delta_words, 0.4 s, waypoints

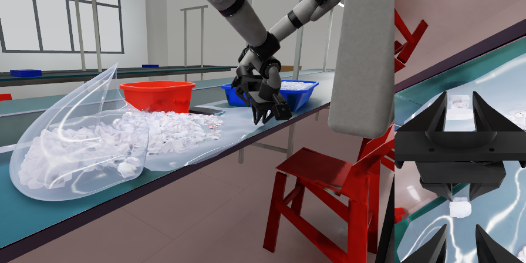R 188 151 885, 16 78 -60, -96 0 -27, 30. L 203 199 832, -10 93 36, -96 0 -28, 28. Camera 213, 0 27 96, 100 0 0

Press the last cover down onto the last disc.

R right 0 L right 2 near 1 tipaway 0
